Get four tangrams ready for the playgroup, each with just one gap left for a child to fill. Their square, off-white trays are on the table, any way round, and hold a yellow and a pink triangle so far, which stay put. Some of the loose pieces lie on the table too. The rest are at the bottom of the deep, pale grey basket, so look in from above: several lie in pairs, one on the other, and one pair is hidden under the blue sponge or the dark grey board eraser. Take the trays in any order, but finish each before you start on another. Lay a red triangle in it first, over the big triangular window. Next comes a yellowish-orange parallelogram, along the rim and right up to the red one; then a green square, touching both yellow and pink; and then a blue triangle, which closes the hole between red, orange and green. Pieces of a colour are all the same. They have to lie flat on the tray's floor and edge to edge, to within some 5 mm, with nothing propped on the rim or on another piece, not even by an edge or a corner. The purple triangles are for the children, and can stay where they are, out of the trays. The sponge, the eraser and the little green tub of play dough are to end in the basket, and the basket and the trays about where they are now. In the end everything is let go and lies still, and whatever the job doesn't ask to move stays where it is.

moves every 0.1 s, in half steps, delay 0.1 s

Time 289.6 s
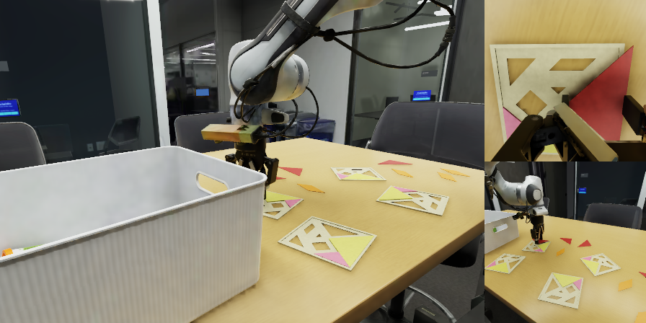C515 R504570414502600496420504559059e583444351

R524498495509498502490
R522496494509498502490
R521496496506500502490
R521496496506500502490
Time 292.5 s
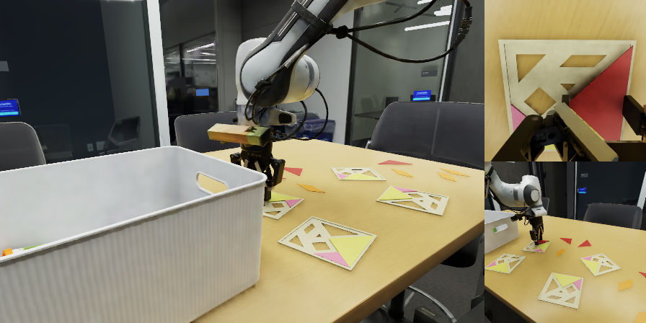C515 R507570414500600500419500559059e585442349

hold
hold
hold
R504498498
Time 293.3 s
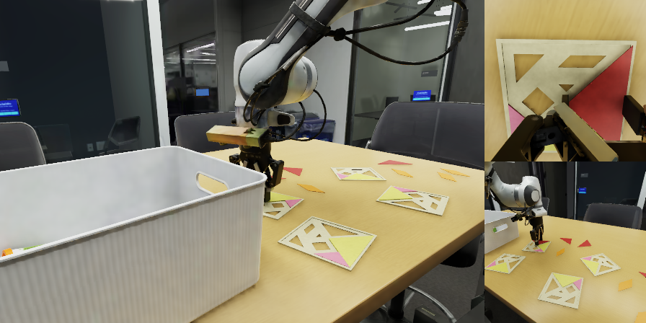C515 R507570414501600500419501558059e584442349

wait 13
R501496498
hold
hold
hold
hold
hold
hold
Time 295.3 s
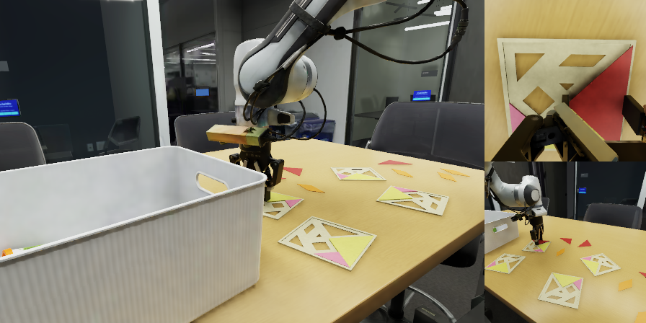C515 R507570414501600500419501558059e584442349

hold
hold
R501502498
R501502498
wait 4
R501500498499500502514
R501500498499500502509
R500500500499500502509
hold
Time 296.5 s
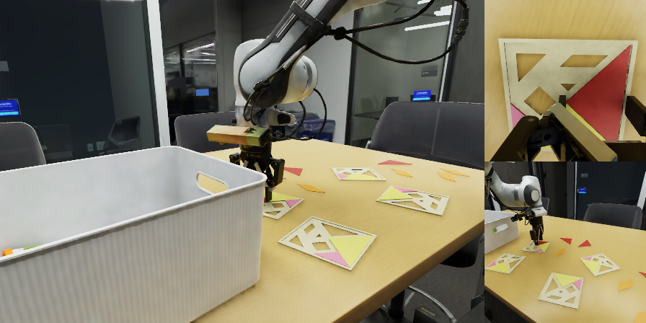C515 R507570414501600500419501558067e584442349

R500486500
R500472500
R500442500
R501418498
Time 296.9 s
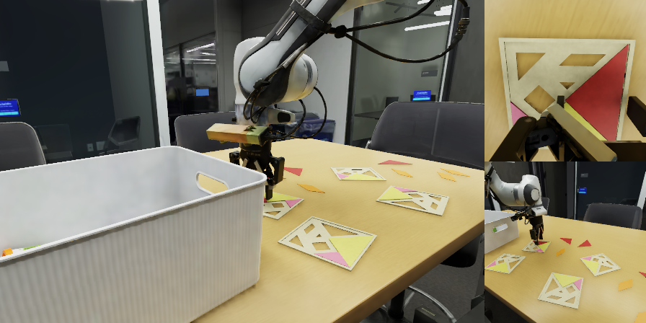C515 R507568414501600500419501558068e585441348

R501432498
R500454497
R498482496
R496500495
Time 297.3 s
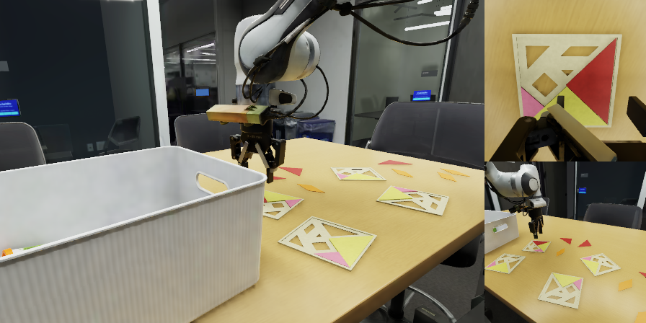C515 R508559414501600501419500559068e588438345

R496506495
R495506496
R494504498
R496504499
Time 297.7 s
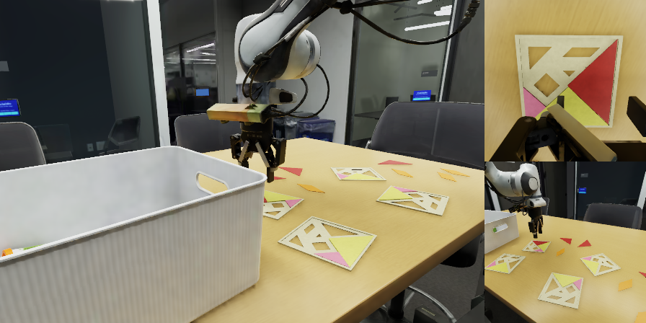C515 R508558414501600500419501559068e588437345

R496504502
R498504503
R496504505
R496502505
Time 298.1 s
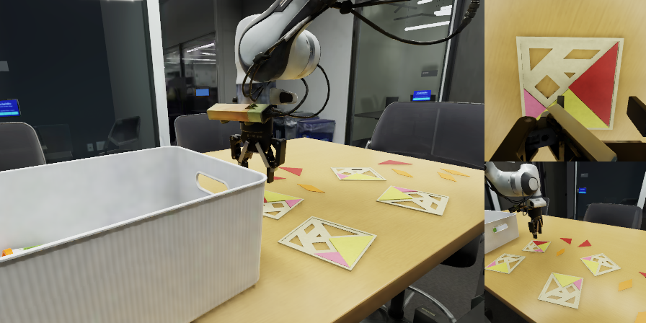C515 R508559413501600499418501558068e588437345

R495502504
R495500504
R495498504
R496498505
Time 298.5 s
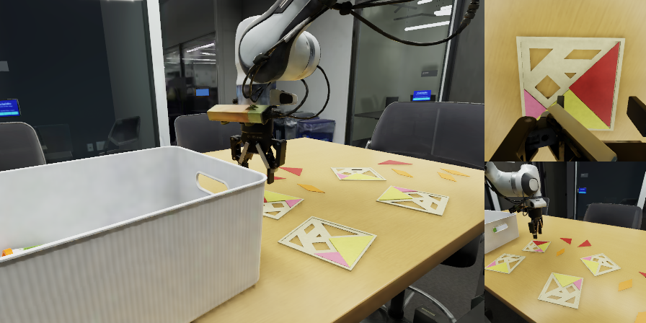C515 R508559413501600499418501558068e588438346

R498500503
hold
hold
hold
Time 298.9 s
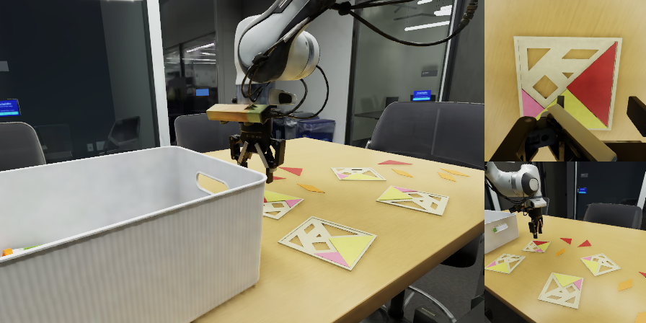C515 R507559414500600499418501558068e588438346

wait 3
R512500507502484501500
R526500512502470501500
R547502523502456501500
R564506528502450501500
R575508530503448500500
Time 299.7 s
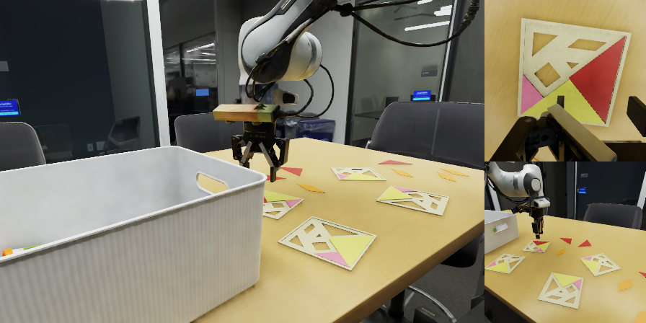C515 R509559416500600499412501548068e589438347

R579508528503448500500
R579506525504446501500
R579504522504444501500
R580504520506444502500
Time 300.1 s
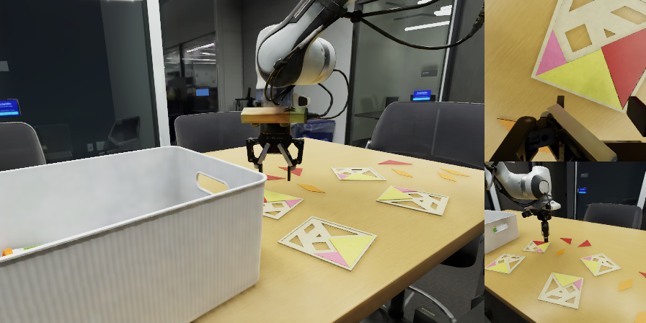C515 R520562423501600497402501521068e593438350

R581504519507444500500
R581508519507444500500
R581508519507444500500
R561504509507460500500
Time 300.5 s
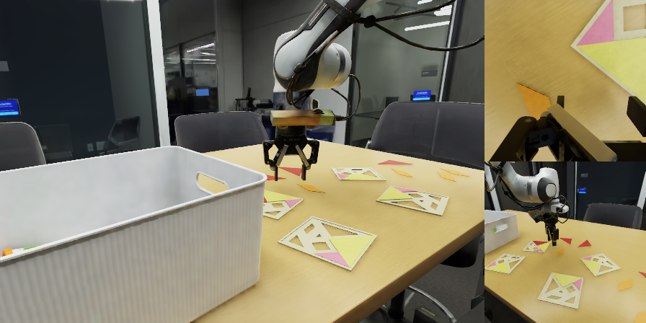C515 R531564428500600497400500494068e597437351

R555506507507462500500
R549506505508464499500
R548508503507464498500
R539504502507474498500
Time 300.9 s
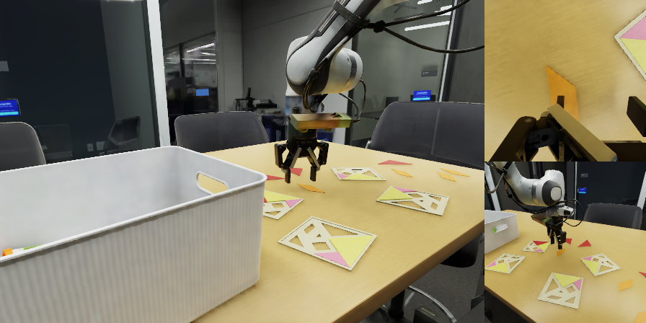C515 R538566431500600497403499475068e599437353

R533508500506484499500
R526510499507490500500
R522514497507494500500
R521516499506496499500
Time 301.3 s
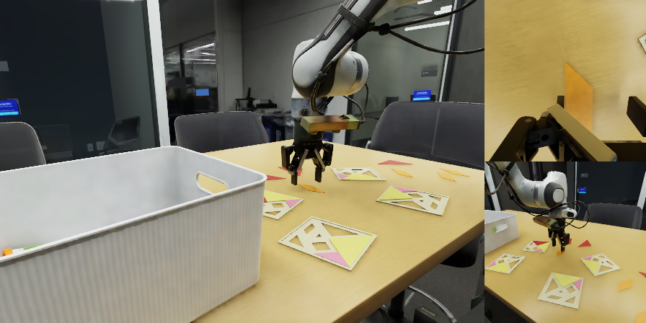C515 R542568432500600497405499468068e600437353

R520516497507496498500
R519518502507496498500
R519518502507496498500
R516514502506496499500
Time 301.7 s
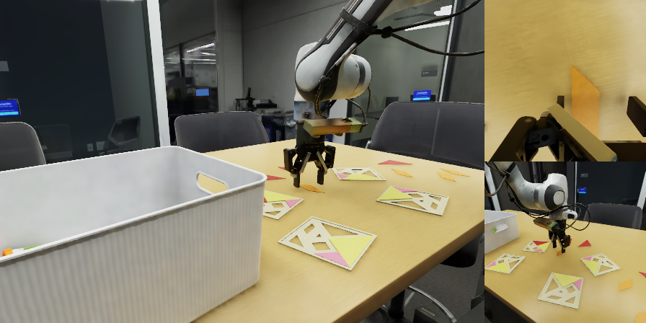C515 R543570432500600497405499468068e601438354

R514510501506496499500
R512506501506496499500
R510504500506498499500
R510504500506498499500
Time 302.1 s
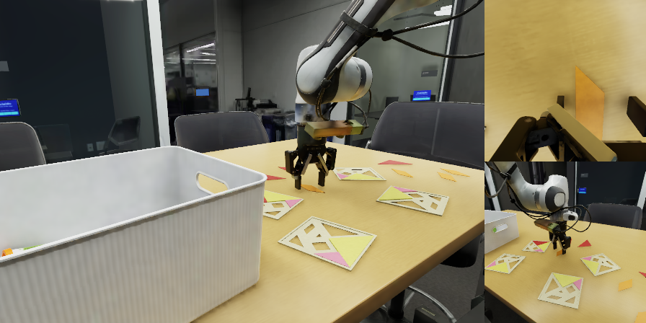C515 R544571432500600497405499468068e601438355

R510504500506498499500
R510504497506498499500
R510502497
R507498498
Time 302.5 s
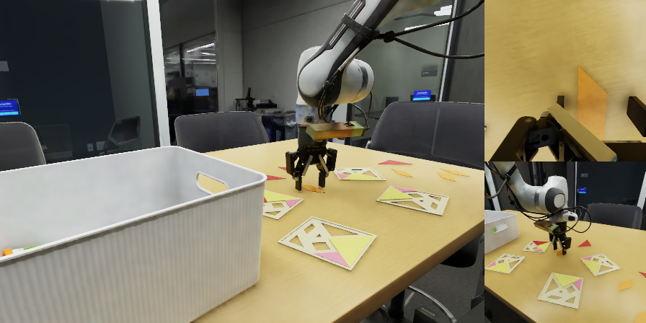C515 R544572432500600499406499466068e601438355

R504494498
R504492498
R504492498
R503492500
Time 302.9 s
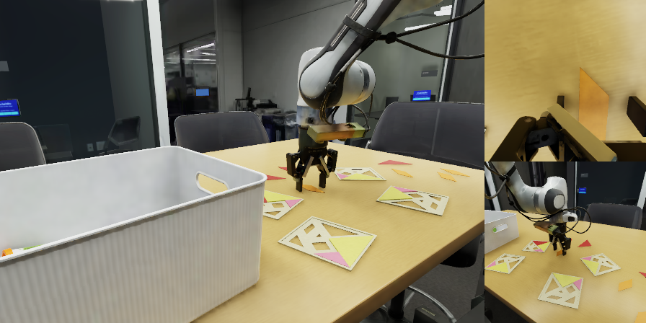C515 R545572432500600499406500466068e601438354

R503494500
hold
hold
hold
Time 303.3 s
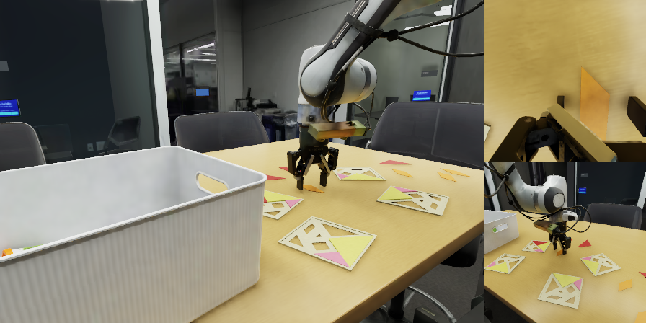C515 R545571432500600500406500466068e601437354

hold
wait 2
R499502502500496500500
R499502504500494500500
R499502504500494500500
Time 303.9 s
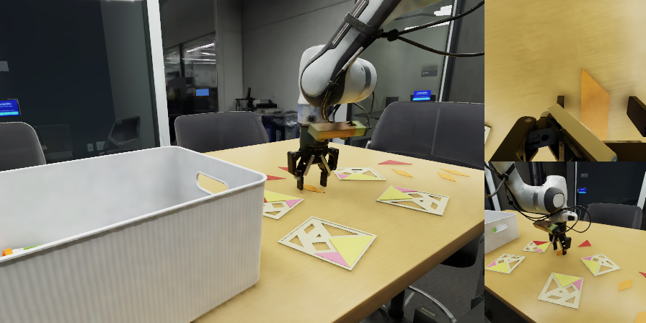C515 R545571432500600500406500466068e602437354

R499502504500494500500
R498502503
R498502503
R498502503
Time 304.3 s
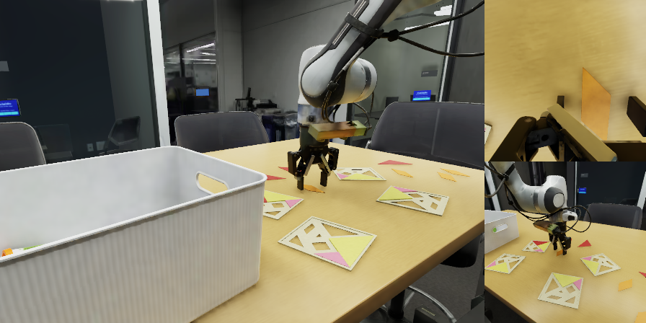C515 R546571432500600500406501466068e602437354

R498502503
R498502503
R498502503
R498502503
R498502503
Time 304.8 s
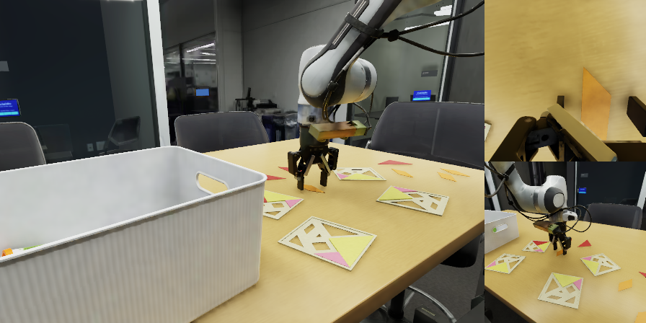C515 R546571432500600500407501464068e602437354

R498502503
R498502503
R498502503
R498502503499500502460
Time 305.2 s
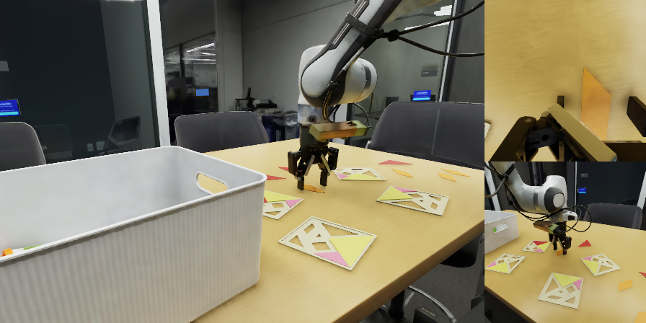C515 R546571432500600500407501464068e602437354

R498502503499500502460
R498502503499500502460
R496502502499502502460
R496502499497502500460
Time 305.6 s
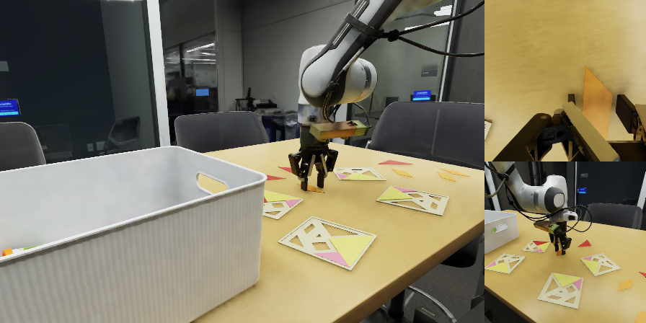C515 R546571433500600500407501463048e602437354

R496502499498502499462
R498504496498500499471
R498504496498500499472
R499504494498500499472
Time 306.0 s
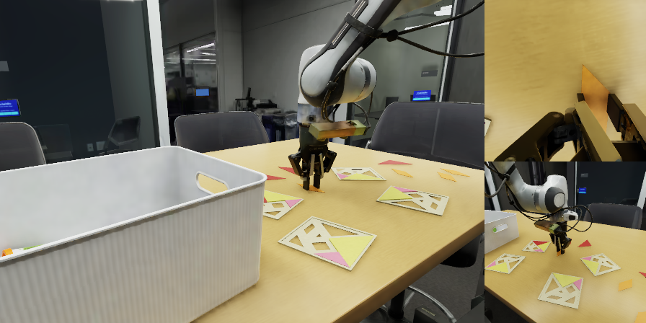C515 R545571433500600501407500464029e602437354

R499504494
R499504494
R499504494
R499504494
R499504494
R499504494
R499504494
R499504494
R499504494
R499504494
R501504496
R501504496
R501504496
R501504496
R501504496
R501504496
R501504496
R490484487
R480464480
R459454464499488502490
R442444454499478504490
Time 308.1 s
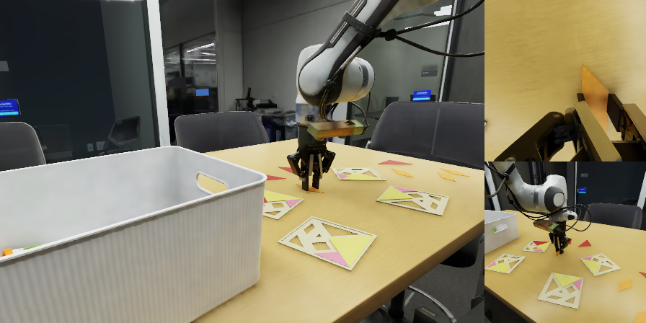C515 R544571431501600499407500462029e601437354

R443438456501472506490
R443438456502466507490
R444440455504462505490
R449448459504464505490
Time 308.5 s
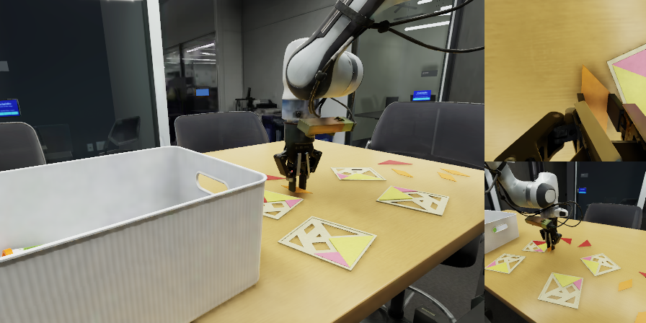C515 R533568423499600496413497450029e600436352

R447454455504464505490
R445460453502462507490
R449464459501464506490
R445470456501462506490
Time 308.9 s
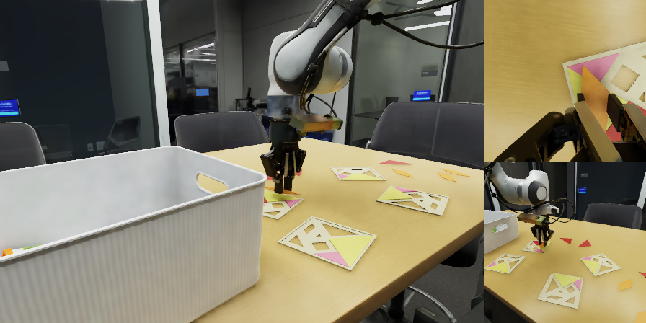C515 R523566414497600494424494435029e598436350

R441476458501462506490
R441482462501462506490
R448494473502474504490
R458504486504486505490
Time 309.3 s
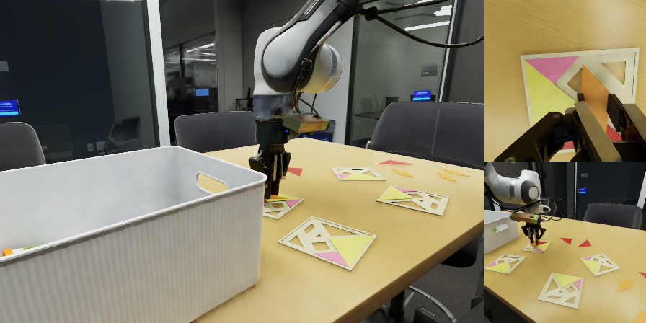C515 R514565405497600492438492422029e596436349

R467508497505492504490
R472506507505496504490
R473502512508498503490
R474498518509500504490
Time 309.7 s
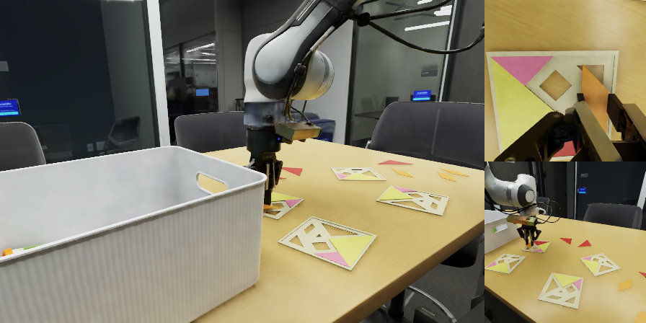C515 R510569399498599489441490420029e593438350

R477496520509500504490
R480494523509502504490
R482496524509502504490
R483500525510502503490
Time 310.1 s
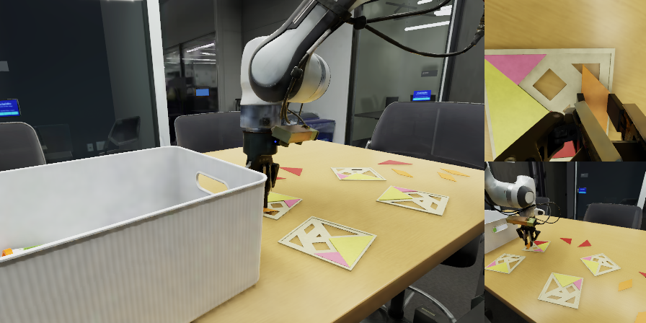C515 R508570398497599489442489419029e592439350

R481500528510502503490
R477498530510502503490
R480498530509502504490
R484498528509502504490
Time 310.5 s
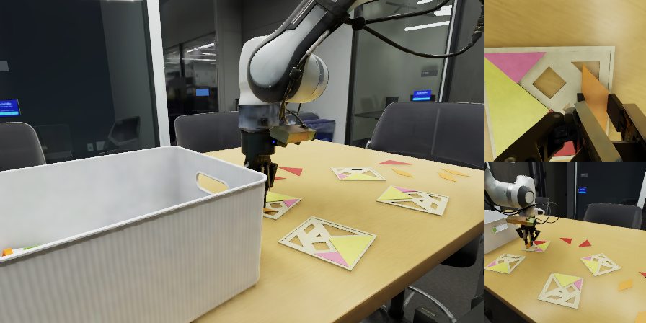C515 R507570399497599490442490419029e592439351

R488498526509502504490
R488498526508502503490
R488498526508502503490
R489498527508502503490
R492498524508502503490
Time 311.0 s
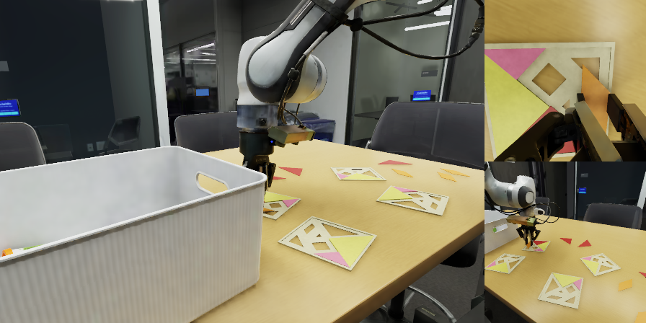C515 R506570399497599490443490419029e591439351

R497498518506502502490
R500498513
R502498507
R503498502
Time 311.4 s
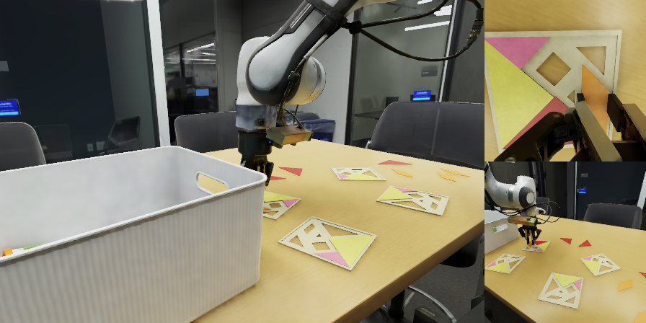C515 R505570402495600493442491419029e591440352

R504498501
R504498501
R503498500
R503498500
R504498498
R504498498
R504498498
R504498498
R502498497
R500496493501498498490
R498492489501494498490
R498492489
R498492489
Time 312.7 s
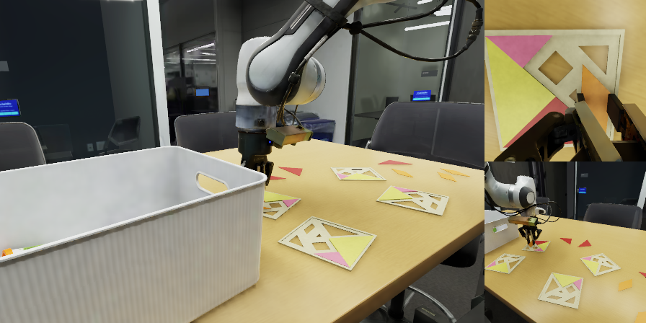C515 R505570402495600494443492418029e591440352

R500492490
R500492490
R500492490
R500492493
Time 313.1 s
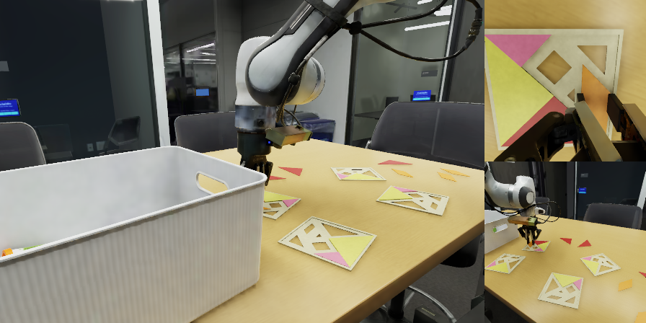C515 R504570402496600494443492418029e591440351

R504492495
R505492496
R506494499
R504496498
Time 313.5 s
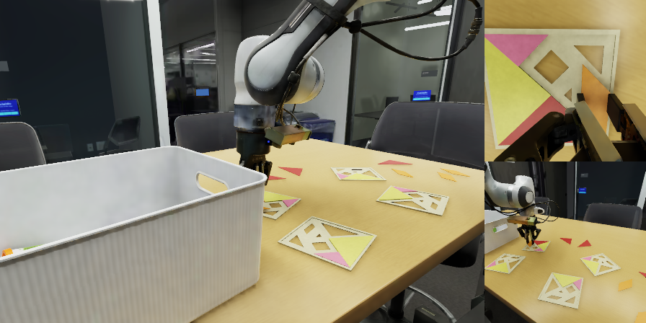C515 R504569401496600494444493418029e591440351

R504498498
hold
hold
hold
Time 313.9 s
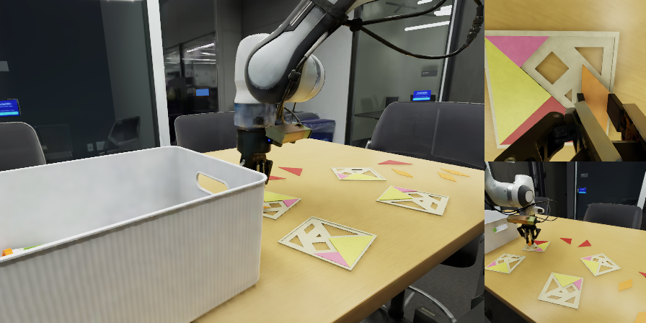C515 R504569401496600494444493418029e591439351

hold
hold
hold
hold
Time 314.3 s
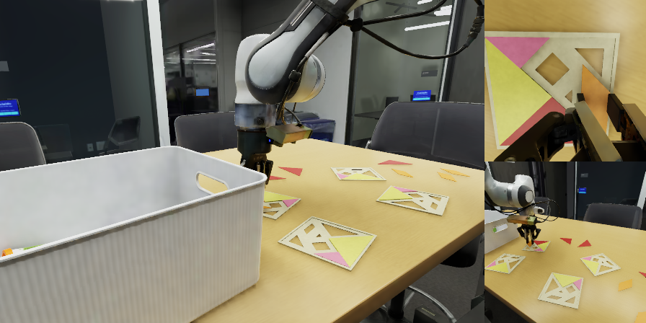C515 R505569401496600494444493417029e591439351

R494504501
R492506501499502502490
R492506501
R492506501
R493506502
R493506502
R493506502
R493506502
R493506502
R493506502
R492506504
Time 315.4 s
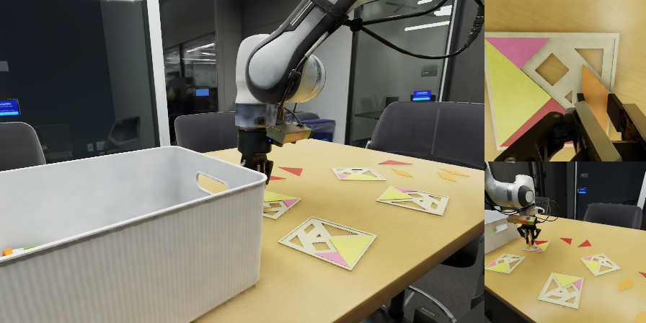C515 R505569401496600493444492418029e591439351

R492504504
R492502504
R494500505
R495498504
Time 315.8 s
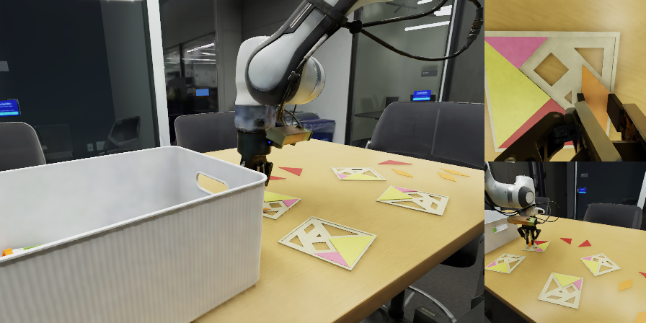C515 R504570401496600493444492418029e591440351

hold
hold
hold
hold
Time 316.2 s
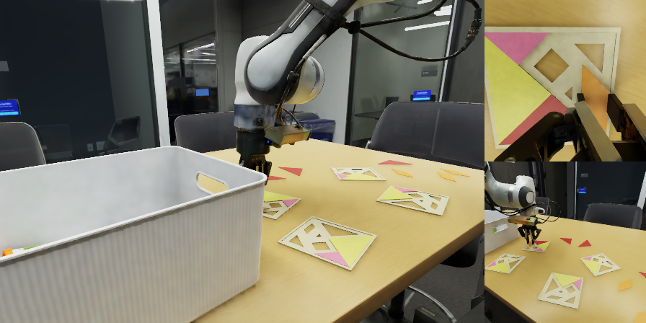C515 R504570402495600493444492418029e591440352

hold
R500500500
R497500500
hold
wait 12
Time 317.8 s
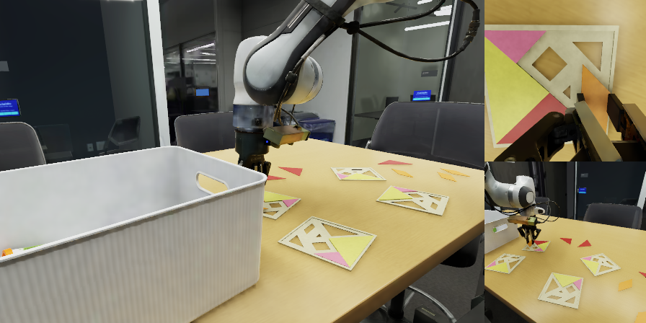C515 R503570402495600493443492418029e590440352

hold
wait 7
R502500501500500500514
R502500501500500500514
R502500501500500500514
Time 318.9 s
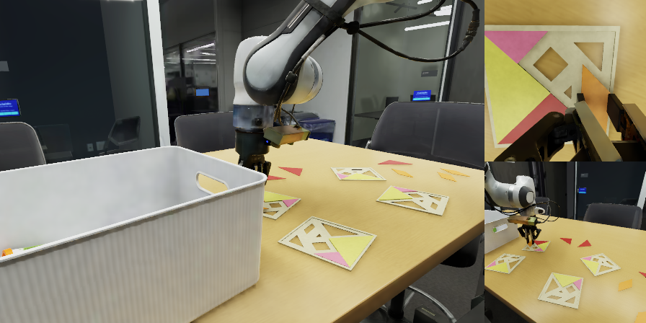C515 R503570402496600493443492418032e590440352

R500500500500500500508
R500500500500500500480
R500500500500500500480
R500500500500500500483
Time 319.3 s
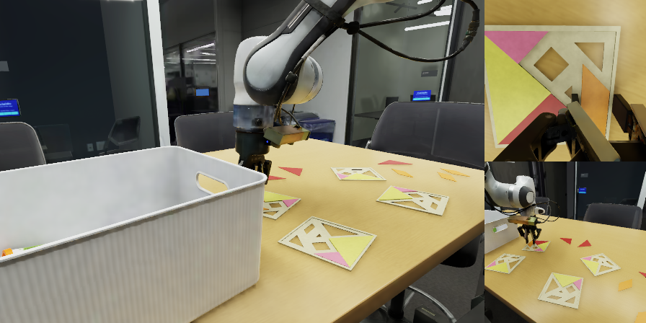C515 R503570402496600493443492418036e590440352

R500500500500500500492
R500486500500500500510
R500472500500500500510
R500442500506500495540
